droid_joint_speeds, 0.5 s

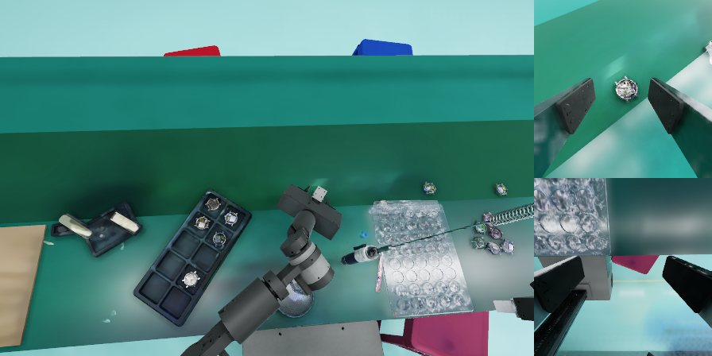R joints 134 -68 62 114 56 -137 -125, 286 -411 129, -3 0 -100, -1 -100 0, 86. L joints -128 -104 146 -57 -9 50 -23, 607 29 60, 54 -40 -74, -59 -81 0, 58. Camera 373 240 821, 36 -8 -93, -7 -100 6

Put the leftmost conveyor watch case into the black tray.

[0.00, 0.00, 0.00, 0.00, 0.00, 0.00, 0.00, 0.00, -0.04, -0.10, 0.00, 0.17, 0.04, -0.05, -0.05, 0.32]
